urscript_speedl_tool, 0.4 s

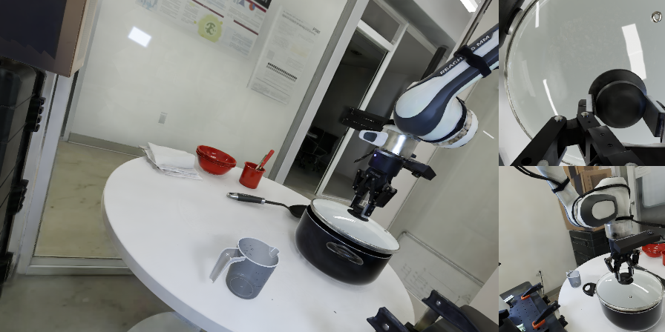R 388 169 678, 1 100 0, 20 0 -98, 47. Camera 338, 10 24 96, 92 -38 0

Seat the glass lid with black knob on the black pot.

speedl(in_tool([0.000, -0.001, -0.001, 0.00, 0.00, 0.00]), a=5)
rq_move(235)
